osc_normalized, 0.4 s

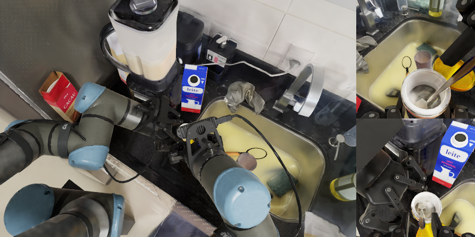R 350 99 357, 40 53 -75, 80 -60 0, 33. L 379 120 290, 37 -68 -63, -88 -47 0, 52. Camera 146 -5 939, 37 24 -89, 55 -84 0

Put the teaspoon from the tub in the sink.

[0.000, 0.000, 0.000, 0.000, 0.000, 0.000, 1.00, 0.000, 0.000, 0.000, 0.000, 0.000, 0.000, 0.73]
